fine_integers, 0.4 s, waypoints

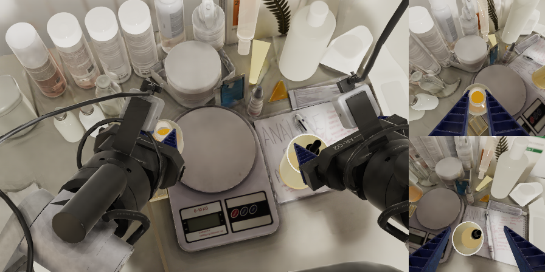R 355 -220 165, 67 23 -71, 32 -95 0, 89. L 407 7 147, 64 -43 -64, -56 -83 0, 26. Camera 142 -5 885, 31 -6 -95, -18 -98 0
35498,-21984,16457,-27526,-4512,-11400,8935,40727,738,14692,25275,-7650,11833,2605

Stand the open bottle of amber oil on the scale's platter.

35509,-21988,16448,-27531,-4510,-11396,9000,40902,-7602,13055,24724,-8455,11524,948
